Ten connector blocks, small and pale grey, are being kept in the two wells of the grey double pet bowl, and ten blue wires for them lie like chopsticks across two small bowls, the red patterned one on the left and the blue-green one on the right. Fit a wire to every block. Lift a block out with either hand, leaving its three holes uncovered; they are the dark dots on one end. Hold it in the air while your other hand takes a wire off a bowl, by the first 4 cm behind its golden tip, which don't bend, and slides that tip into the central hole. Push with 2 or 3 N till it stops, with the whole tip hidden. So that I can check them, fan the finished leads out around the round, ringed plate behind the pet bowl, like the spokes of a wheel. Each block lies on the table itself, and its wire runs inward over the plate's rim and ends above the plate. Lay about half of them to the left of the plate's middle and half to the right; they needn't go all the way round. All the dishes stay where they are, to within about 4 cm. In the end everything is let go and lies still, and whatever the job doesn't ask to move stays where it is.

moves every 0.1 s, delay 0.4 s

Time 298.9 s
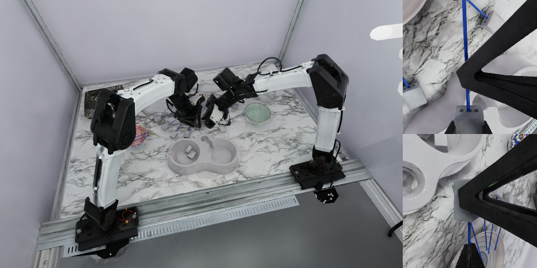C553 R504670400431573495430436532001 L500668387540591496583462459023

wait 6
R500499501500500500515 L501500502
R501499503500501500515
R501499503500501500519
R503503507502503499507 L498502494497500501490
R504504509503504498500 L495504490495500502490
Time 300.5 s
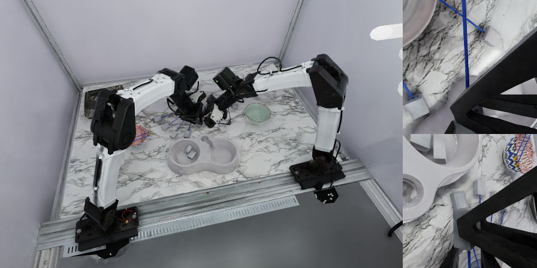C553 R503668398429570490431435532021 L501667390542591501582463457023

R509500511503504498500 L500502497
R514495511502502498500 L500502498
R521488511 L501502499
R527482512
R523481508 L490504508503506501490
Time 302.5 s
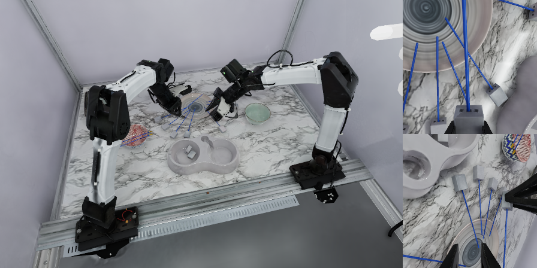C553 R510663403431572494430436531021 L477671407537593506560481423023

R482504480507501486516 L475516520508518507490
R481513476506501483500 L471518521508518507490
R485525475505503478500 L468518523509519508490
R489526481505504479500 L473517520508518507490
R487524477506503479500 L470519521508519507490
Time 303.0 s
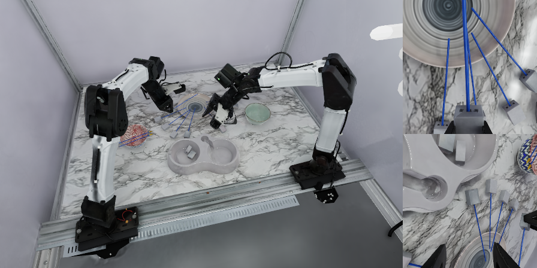C553 R506663392440579493422443524045 L467673415535593510545493411023

R488523473506502478500 L468520521508520507490
R489519479506503480500 L474519518507518507490
R489521477506502480500 L475525516506517507490
R495522479506503480500 L479528513505516507490
R494521481507503480500 L482529513505516506490
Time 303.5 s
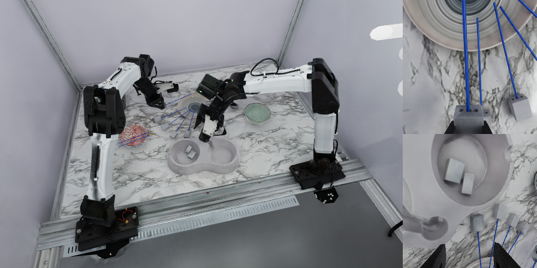C553 R500667381457590494411459519045 L458675424534593515528505404023

R497519486506503483500 L486527511505513505490
R500518487506502485500 L490524509503509504490
R503517490506502486500 L494521508502506503490
R502514492506502488500 L497522505500504503490
R500514494506502489500 L497523505500503503490
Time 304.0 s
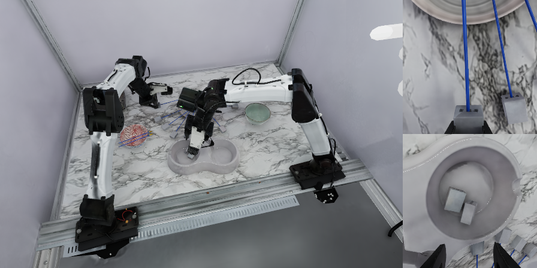C553 R493670371473596497405473515045 L450681428533593515512512401023

R501515493505502490500 L498521505500502503490
R500514494505502490500 L498518505500502502490
R500514494505502490500 L497519504
R500514494505502491500 L498521504499501503490
R503514495505502492500 L498519504
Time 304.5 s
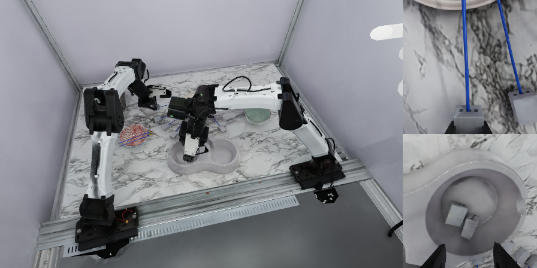C553 R492672367481598499403481514045 L449683429533593515508513401023

R505514498505501492500 L498516505
R504511500504502494500 L498514505
R502510502504502495500 L498513505
R503511502504502496500 L498513504
R502511502504501496500 L498513504
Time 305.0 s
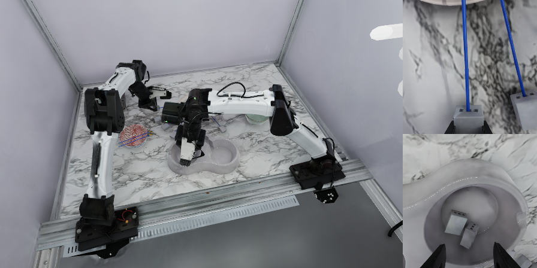C553 R491673364487599500402487514045 L449685429533594514508512401023

R501511502504501497500 L498513504
R501508501503501497500 L499508503
R500503500 L500503502
hold
R499497501
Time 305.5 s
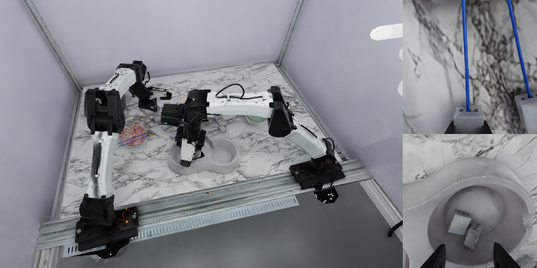C553 R491675364490599502402490514045 L448688429531594514508512401023

hold
hold
hold
hold
hold
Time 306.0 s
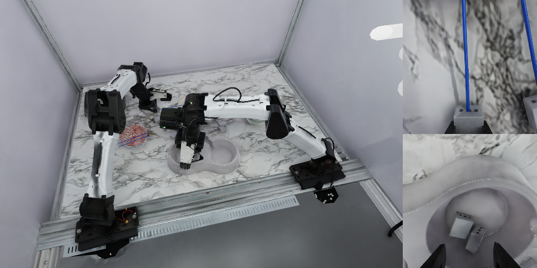C553 R491676364491600504402491515045 L448689430530594514507513401023

hold
L500500499500500499522
L500499499500500499522
R501505501499499498494 L500500499500500499519
R501512502499499495494 L501500498
R501518502499499494500 L501485498502501499500
R503525501499499493500 L501469498504501499500
R507522500499499493500 L501468499505500499500
R506519500500499494500 L501456495506499498500
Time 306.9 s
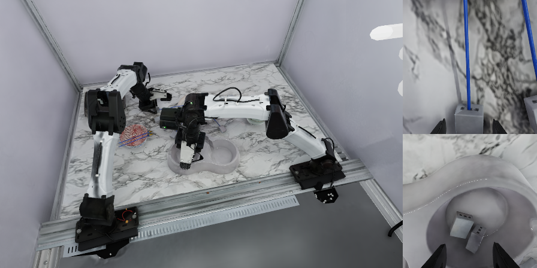C553 R491676364491600504402491515040 L448689430530594515507513401044

R505518500500499495500 L500447490506497498500
R504517501500499496500 L498452478504494497500
R503514500499499497500 L496459468503491496500
R502510500 L495470463501489496500
R502509500 L494476464502488495468
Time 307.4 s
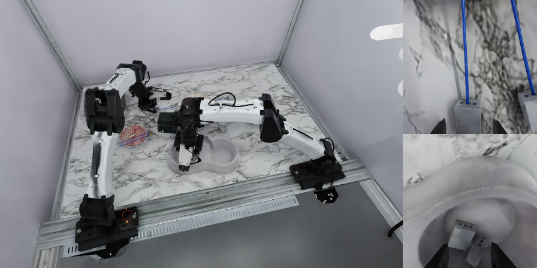C553 R491681364496600504401496515040 L448684429531594516506515401044

R502509501 L494480468503487495468
R502509501 L493484469502487495479
R502509501 L493483468502486495500
R502508500 L493482468502486495500
R502505500 L494484468502486495500
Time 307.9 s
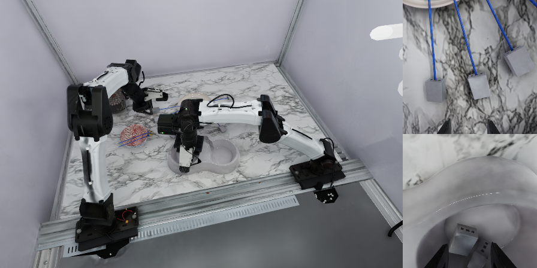C553 R491683364497600504401497515040 L446676412531594516515512402013

R500505500 L494485468502487495500
R499505500500500499500 L495487472502487495500
R499505500 L495490474501489495500
R499505501 L496491479501490495500
L497492487501492496500
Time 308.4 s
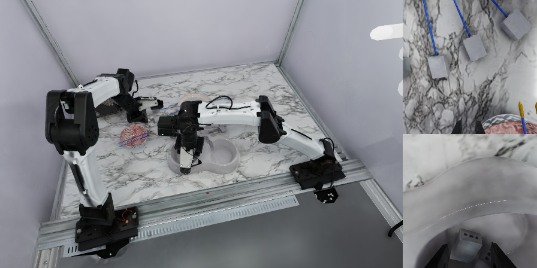C553 R492685364500600503401499514040 L444673397531593519528510405013

R499500500 L498496490500493497500
R499501500 L498499493500494497500
R499502500 L498502493499494497500
R500502500500500499500 L498502494499495497500
R500503500 L498501495500495497500
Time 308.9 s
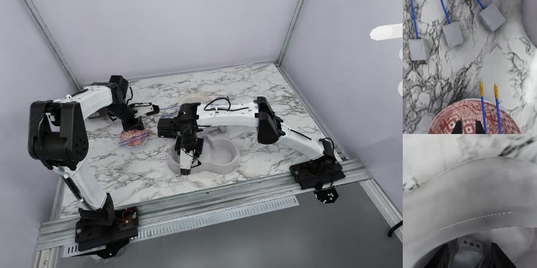C553 R492687364501600503401500514040 L442672388531593521536509407013

R500503500 L499500496500495497500
R501502499 L499501495500495497500
R502500499 L499498497501496498500
R502500499 L499496499501496498500
R502500499 L499494501501497498500
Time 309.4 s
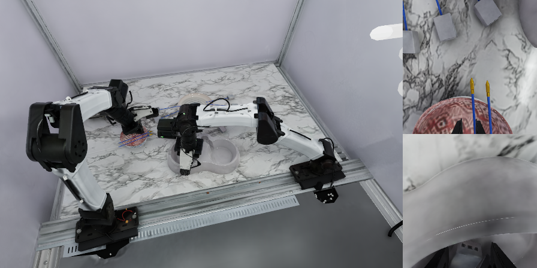C553 R491689365501600503401500514040 L442675385531593519539506408013

R502500499 L499494502502497498500
R502500499 L499494501502497498500
R502500499 L499494501502497498500
R502500499 L500495501501497498500
R502500499 L500496501
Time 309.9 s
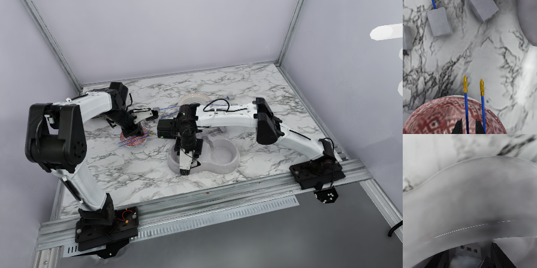C553 R491689365501600503401500514040 L442676384531593518540505409013

R502500499 L501499500
R502500499
R502500499
R502500499
hold
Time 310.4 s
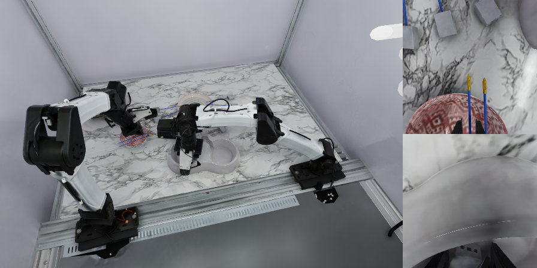C553 R491689365501600503401500514040 L441674384532592521543505410013

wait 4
R501500500500500499470 L500504500499501500500
R502500500500500499470 L500508500497501501500
R499500501500500500480 L500511501496500501500
R497500501500500501481 L500515501495500501500
R497500501500500501481 L500514501495500500500
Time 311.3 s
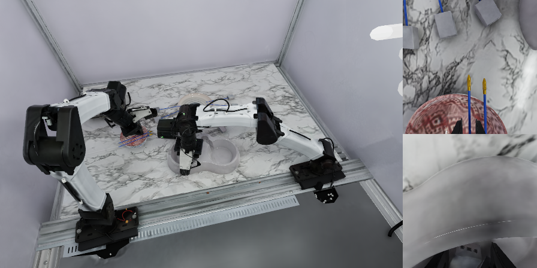C553 R492689364502600503401501514030 L441674384532592521543505410013

R497500501500500501481 L500511501496500500500
R496486501501500504490 L500506502
R495474500501500507490 L500504502
R495473500501500507490 L500504502
R495464500501500509490 L500505502
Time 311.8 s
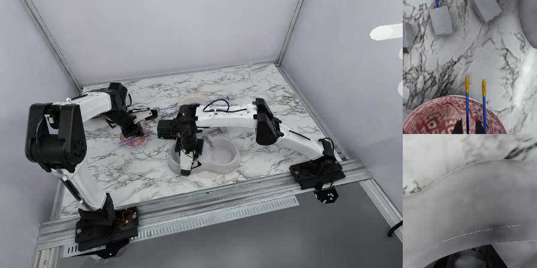C553 R493689364503600503401502514029 L441677384532593518543502410013

R495456500501500510490 L500504502
R495450500501500511490 L500502503
R494448500501500512490 L500499503
R495452500501500511490 L500498502
R496458500501500509490
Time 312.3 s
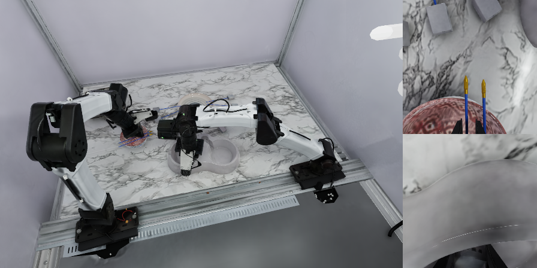C553 R493688364502600503401502514029 L441678383532593516543501410013

R497464500501500508490
R497466500501500508490
R495463500501500509490
R495460500501500510490
R495460500501500510490
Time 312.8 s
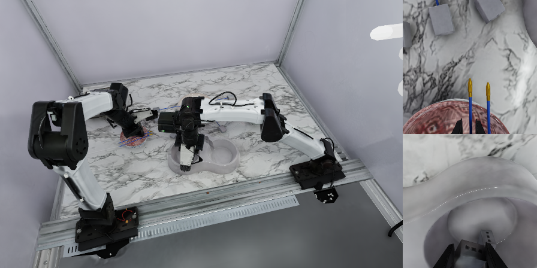C553 R492680364497600503401497514029 L441678385532593517543501410013

R494462500501500510490
R495465500501500509490
R495469500501500508490
R495470500501500508490
R495470500501500508490
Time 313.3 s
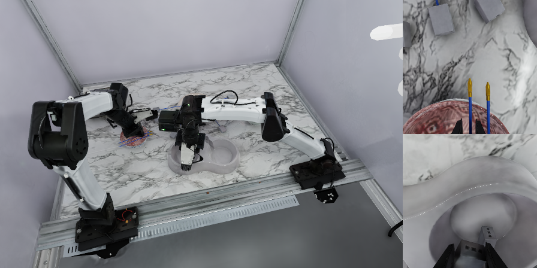C553 R492677364496600504401495514029 L441678384532593517543501410013

R494471500501500508490
R495476500501500507490
R496486500501500505490
R497497501
R498505500
